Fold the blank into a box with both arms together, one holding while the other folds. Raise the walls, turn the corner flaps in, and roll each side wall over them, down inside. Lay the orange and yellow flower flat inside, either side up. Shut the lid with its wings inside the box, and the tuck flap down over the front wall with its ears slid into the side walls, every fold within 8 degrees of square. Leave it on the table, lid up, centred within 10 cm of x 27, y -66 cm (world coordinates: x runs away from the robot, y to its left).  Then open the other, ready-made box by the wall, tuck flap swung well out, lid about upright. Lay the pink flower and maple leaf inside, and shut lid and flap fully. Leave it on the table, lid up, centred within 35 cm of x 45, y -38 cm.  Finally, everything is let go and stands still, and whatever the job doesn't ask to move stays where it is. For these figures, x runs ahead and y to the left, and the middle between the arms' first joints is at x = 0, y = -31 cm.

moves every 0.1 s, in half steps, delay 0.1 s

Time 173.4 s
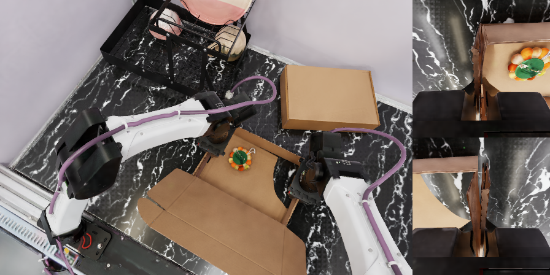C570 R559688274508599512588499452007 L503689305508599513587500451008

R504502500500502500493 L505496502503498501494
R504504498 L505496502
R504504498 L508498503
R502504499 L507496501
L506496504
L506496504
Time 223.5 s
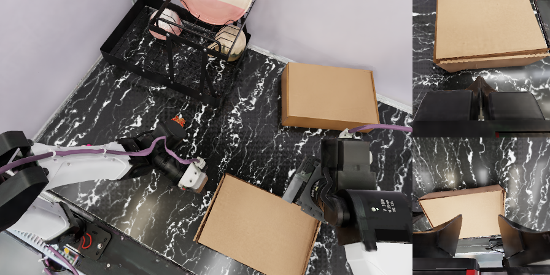C570 R554651266518594530587499450069 L499682275578543455451496413000

L504496504
L503496501
L504496500
L504496498
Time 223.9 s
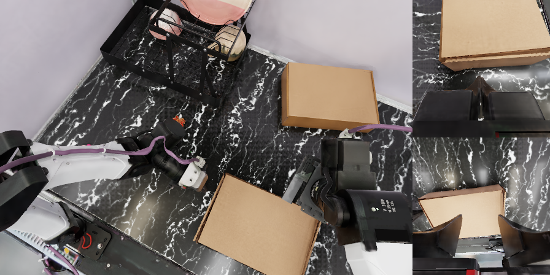C570 R554651266518594530587499450069 L499682276578544456452498412000

L504494498
L504496498
L502496499
hold
L498500496
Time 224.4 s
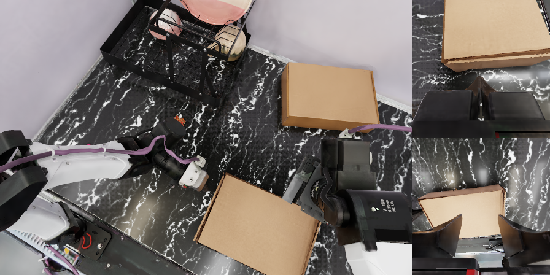C570 R554651266518594530587499450069 L500682276579544456452499412000

L497502495
L497502495
L497502495
L497502495
L498502496
R524500521507502501517 L502500495497502499540
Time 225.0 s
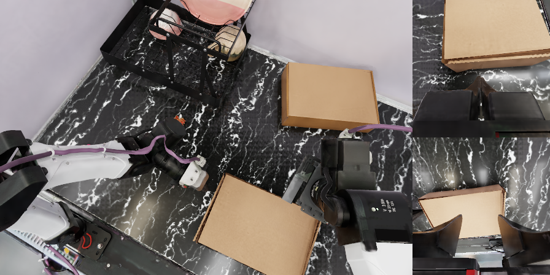C570 R554651266518594530587499450069 L500682276579544456452499412000

R546502542515504504517 L507500492497502499540
R543502541515502504512 L507500492497500499540
R551502553518500504500 L510500493499500498533
R548502561521496505500 L513500491499500498529
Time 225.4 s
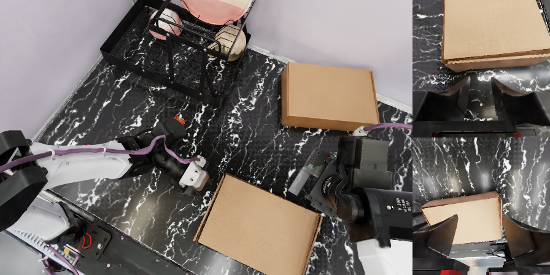C570 R560651269519592534584502446085 L500682276578544456452499413047

R535502552516494505500 L513502494500500500518
R546498560521496505500 L514504493
R549494567524496504500 L516504496
R538488559521494503500 L515504499
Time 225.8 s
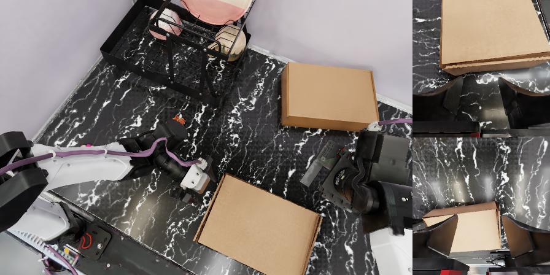C570 R566653275517591539584507446085 L501681274578543455450499413070

R546486566524496504500 L520504499
R548482570526496503500 L526508498
R555482578531496504500 L531508496499494503500
R564484580531496504500 L535510494499494503500
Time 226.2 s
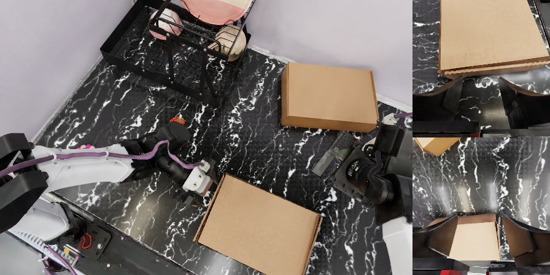C570 R573654281516588545583513446085 L503680273578543454449500414070

R563484581531496504500 L536512496499492503500
R562480583533496504500 L536512496499492503500
R561478586533494504500 L538512495499492503500
R560476584534494501500 L538512496499492503500
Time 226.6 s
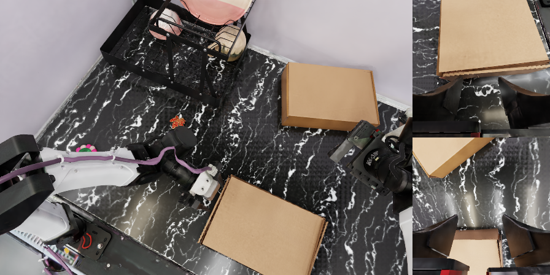C570 R585655291515583554581522445085 L507680270578543454449499414070

R563474585534496501500 L538512496501492502500
R562476583534496501500 L538512496501492502500
R565474586535496503500 L554510487501492502500
R571474588537496502500 L570510479501492502500
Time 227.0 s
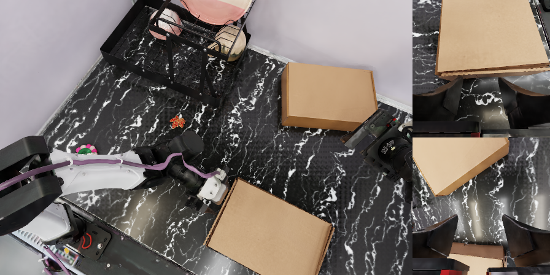C570 R593656299514577562579528446085 L511681268578543454450499414070

R561474577532496502500 L570510479500492500500
R560474575532496502500 L576510478500490500500
R559470578535496503500 L579510479500488500500
R555468575533496504500 L576508482500488500500
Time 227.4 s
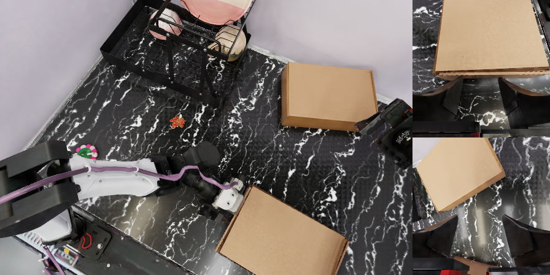C570 R602656308514571569578535449085 L520681263577543453449499414070

R556478577531498504500 L582508477500488500500
R556484577529498504500 L584510476500486500500
R546486569526498503500 L578510481500486500500
R537502569521496503500 L581512478500486500500
